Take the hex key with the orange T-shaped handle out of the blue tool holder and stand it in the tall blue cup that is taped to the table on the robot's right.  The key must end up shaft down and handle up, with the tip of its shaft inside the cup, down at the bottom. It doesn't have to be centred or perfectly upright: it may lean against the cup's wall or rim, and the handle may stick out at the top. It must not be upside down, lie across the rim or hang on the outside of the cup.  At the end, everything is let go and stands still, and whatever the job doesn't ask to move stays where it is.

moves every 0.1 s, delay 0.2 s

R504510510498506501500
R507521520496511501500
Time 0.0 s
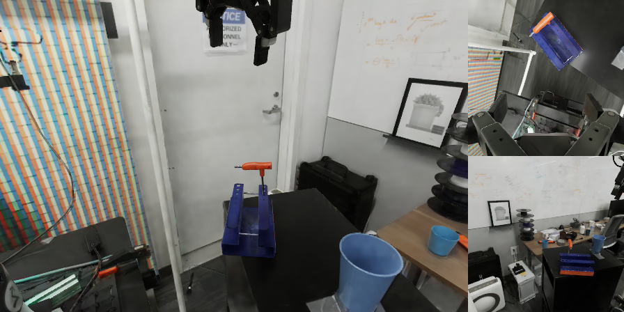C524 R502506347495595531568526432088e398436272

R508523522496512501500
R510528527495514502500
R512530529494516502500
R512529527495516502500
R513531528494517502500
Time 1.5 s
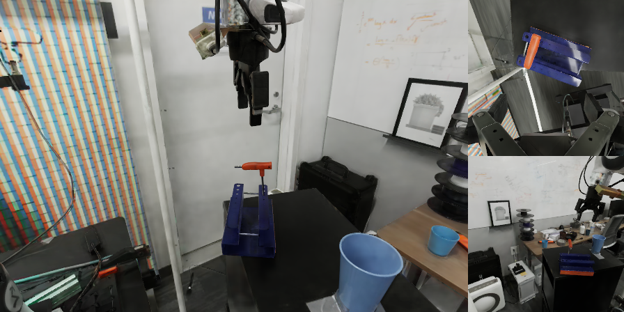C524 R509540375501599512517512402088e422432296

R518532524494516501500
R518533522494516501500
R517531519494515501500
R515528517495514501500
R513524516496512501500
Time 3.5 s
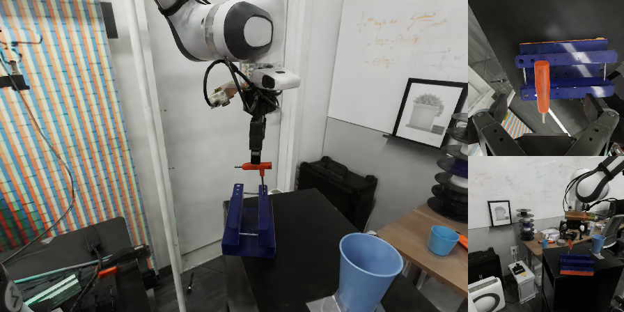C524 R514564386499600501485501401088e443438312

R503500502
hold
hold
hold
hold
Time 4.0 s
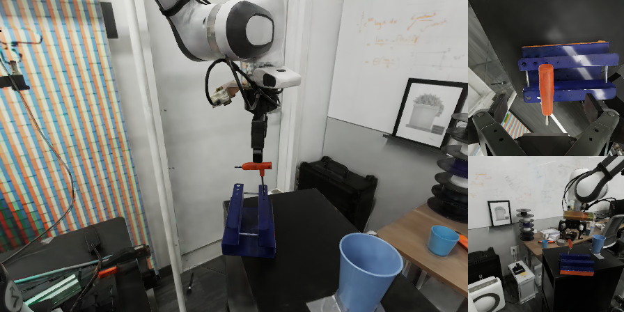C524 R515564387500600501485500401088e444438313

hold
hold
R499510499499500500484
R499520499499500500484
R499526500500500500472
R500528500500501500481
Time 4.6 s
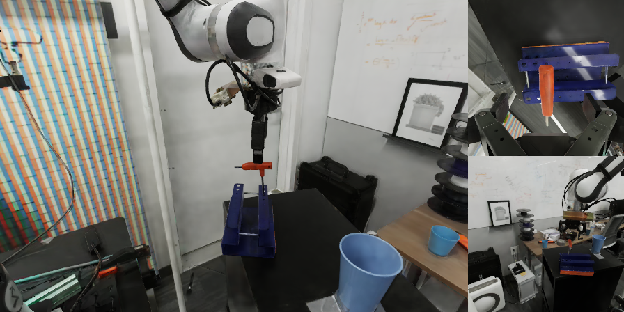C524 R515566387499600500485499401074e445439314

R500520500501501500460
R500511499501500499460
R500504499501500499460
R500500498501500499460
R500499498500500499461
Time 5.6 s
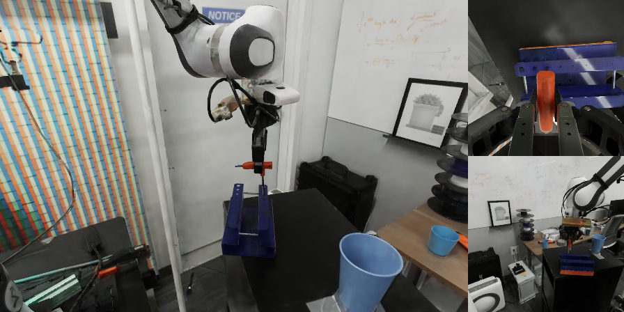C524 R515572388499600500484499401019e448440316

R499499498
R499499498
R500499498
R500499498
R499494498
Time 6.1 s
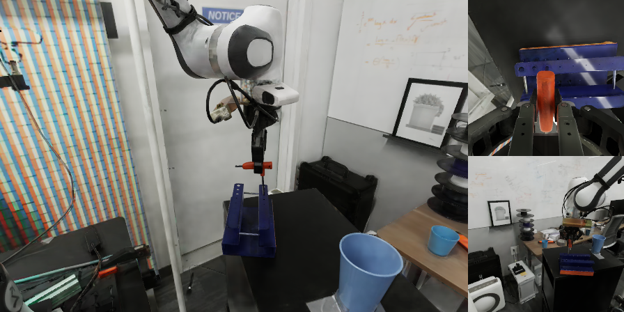C524 R515572387500600500484500401019e448440316

R499489498
R498480499
R497472499
R495462499
R493456499
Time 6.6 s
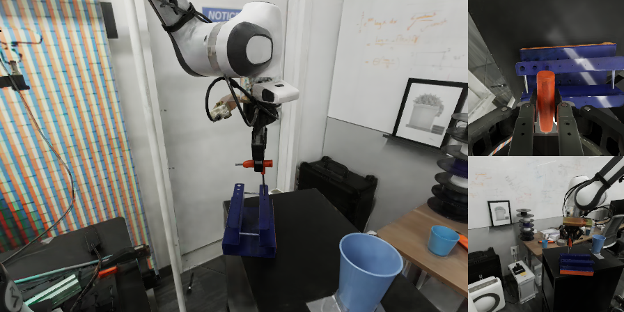C524 R516569387501600501484501401019e445439314

R492452500
R491451501499500503490
R490451503500500504490
R490452504500500504490
R491466504500500504490
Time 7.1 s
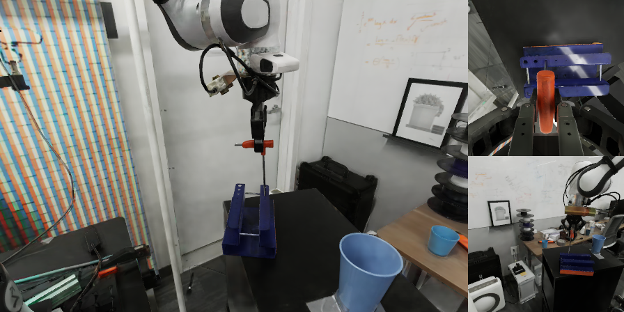C524 R515552386503600500484500401019e438435309

R492479505500499504490
R493491506500499505490
R494497506500499505490
R495498507501499505490
R495498507501499505490
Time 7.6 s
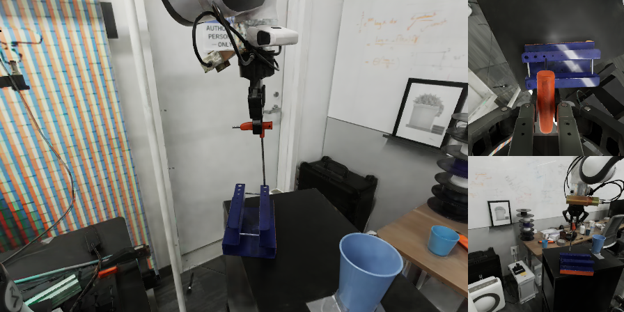C524 R514546386504600499483500401019e434434307

R497498507501499504490
R499499506
R500501505
R501502503
R501503502
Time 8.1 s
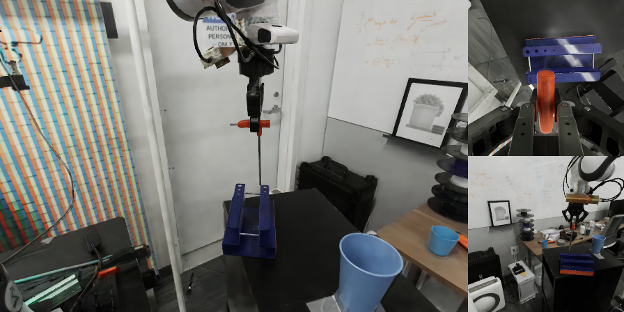C524 R512545387500600500484500401019e434434307

R501502500
hold
hold
R501499499
R501499499
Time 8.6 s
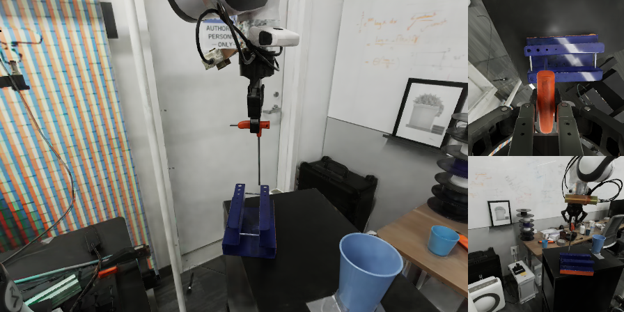C524 R513546388499600500484500401019e435434308

hold
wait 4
R507490487
R514482474
R518476463
R519474457
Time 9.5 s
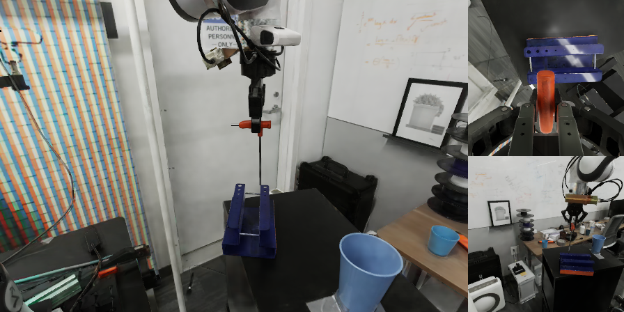C524 R515544384500600500484500401019e435434306

R517474457500500499490
R515478456499500498490
R513481456499500497490
R511485457499500496490
R510488453498500495490
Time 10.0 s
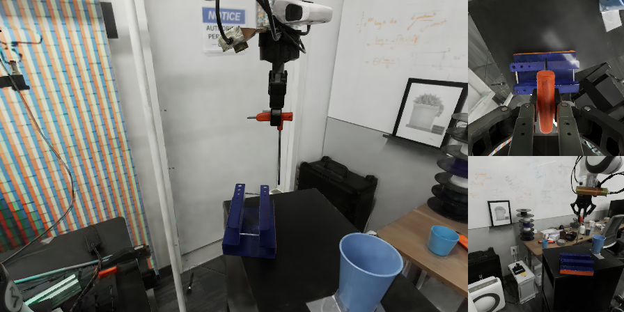C524 R524536371501600501484501401019e432433302

R510490450497500494490
R510492451497499494490
R512494450497499494490
R514496449497499493490
R514498452498499493490
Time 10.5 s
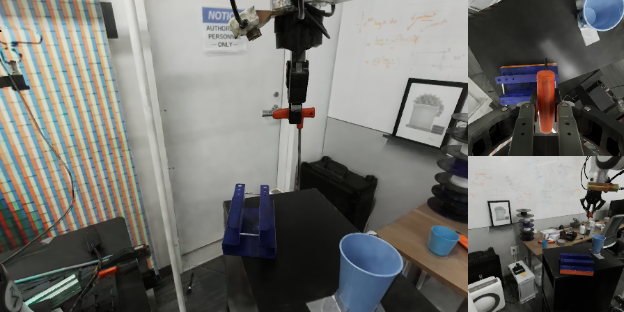C524 R530531354505600499483500401019e427432297

R515502452498499493490
R515504452498499493490
R515506454498499493490
R515511455498499492490
R515516455498499492490
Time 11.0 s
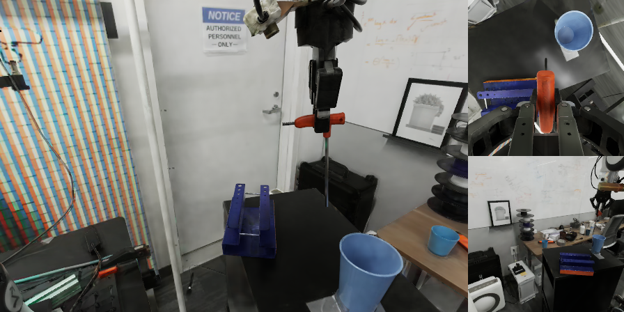C524 R537531340510599498483500401019e425431294

R512517462498499493490
R509525469497499494490
R507533476497498494490
R505543485497498494490
R504550491498498494490
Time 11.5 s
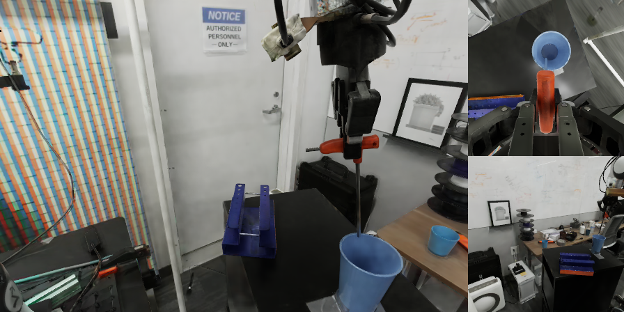C524 R542539326517599497483500402019e427432293

R503554495498499494490
R503554496498500494490
R503554497498501494490
R503549498498501495490
R504546498499500496490
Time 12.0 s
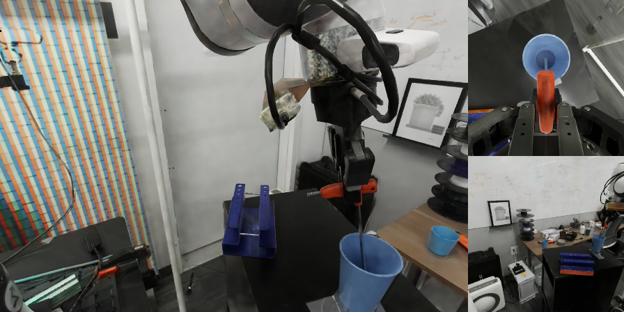C524 R543557325522597495484499401019e434433296

R505544499500500497490
R505538498
R505532498
R503521499499500498531
R503511500499500498531
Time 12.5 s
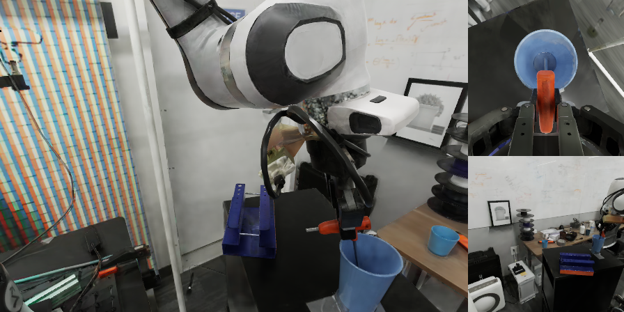C524 R544571324523597495484499401019e443435298

R503504500500500498530
R503501500500500497522
R503501500500500498514
R502501500500500498505
R501502500
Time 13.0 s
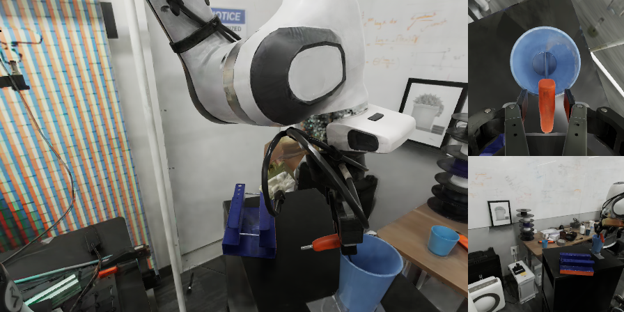C524 R545572324524597495484499401050e446436299

R500502501
R498503501
R498502502
R498501502
R498500501
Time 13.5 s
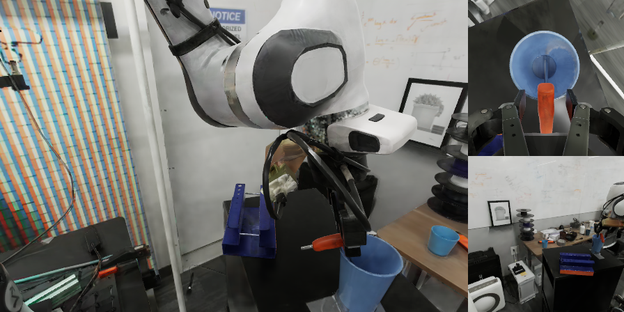C524 R546573324525597495484499401050e446436299

hold
R498490499500500500512
R498480499500500500512
R498463499500500500523
R498448499500500500514
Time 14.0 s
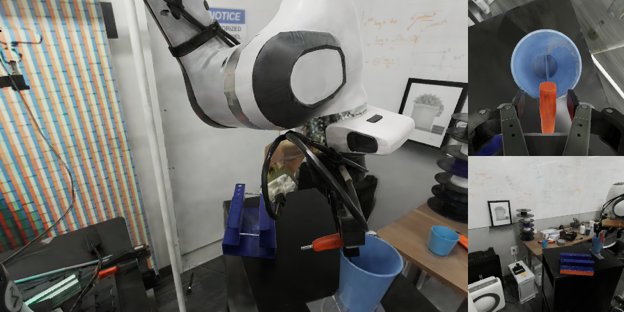C524 R546573325525597495484499401061e445436299

R496441499500500501525
R495441500500500502518
R493457501500499502511
R493474502
R493488502500499503500
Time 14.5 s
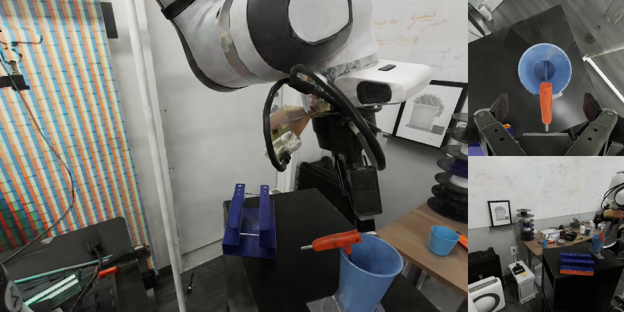C524 R547555324528596494482499402088e436433296

R494495502500499503500
R494497502500499503500
R495497502500499503500
R496496502
R498495502
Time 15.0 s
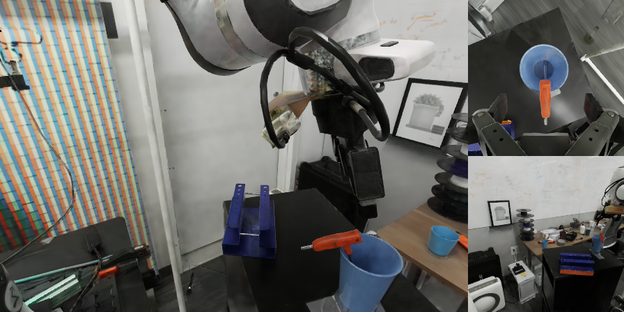C524 R546554324526596494483498402088e433432295

R500495500
R501497499
R501499498
hold
hold
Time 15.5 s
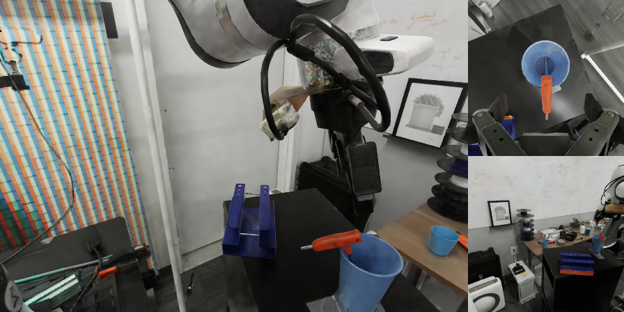C524 R545553325525597494483498401088e432432295

hold
hold
hold
hold
hold
hold
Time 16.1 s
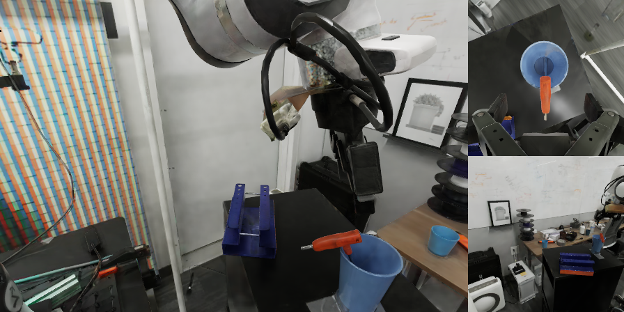C524 R545553324525597494483498401088e432432295

hold
hold
hold
hold
hold
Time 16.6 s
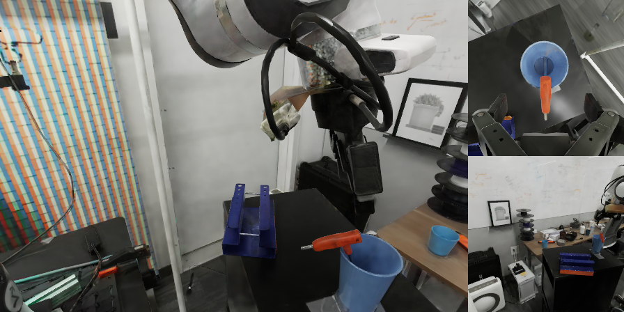C524 R545553324525597494483498401088e432432295

hold
hold
hold
hold
hold
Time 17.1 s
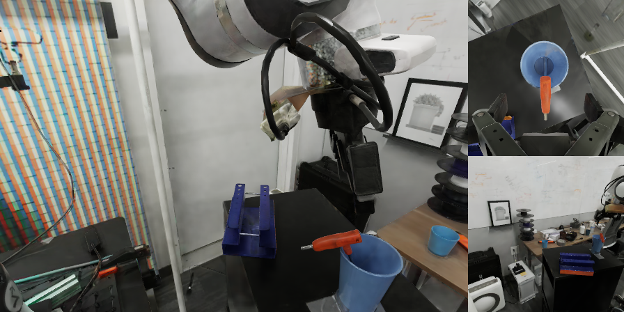C524 R545553324525597494483498401088e432432295

done
